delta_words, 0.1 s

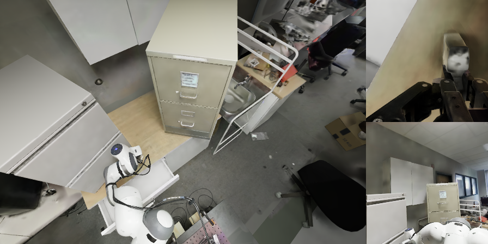R -333 1136 333, 8 99 11, -93 3 37, 15. Camera 1178, 0 86 51, 100 0 0

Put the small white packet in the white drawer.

R right 1 down 4 away 2 tipaway 0 close 14
